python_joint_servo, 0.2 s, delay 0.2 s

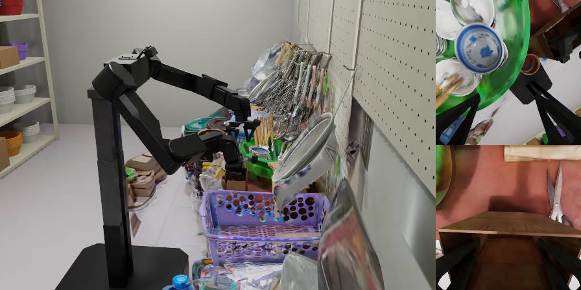R joints -44 19 68 -83 -53 -55 73, 472 -95 83, 19 3 -98, 2 -100 -2, 99. L joints 63 -32 -77 88 76 15 -77, 476 120 190, 3 -19 -98, -60 -79 14, 98. Camera 579 -1761 853, -11 93 -34, 99 11 0
right.servo_j([-0.771, 0.339, 1.193, -1.447, -0.933, -0.962, 1.268])
right.gripper.move(0.099)
left.servo_j([1.093, -0.561, -1.336, 1.536, 1.326, 0.266, -1.344])
left.gripper.move(0.098)

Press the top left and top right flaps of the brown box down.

right.servo_j([-0.788, 0.358, 1.212, -1.442, -0.962, -0.998, 1.258])
right.gripper.move(0.100)
left.gripper.move(0.100)
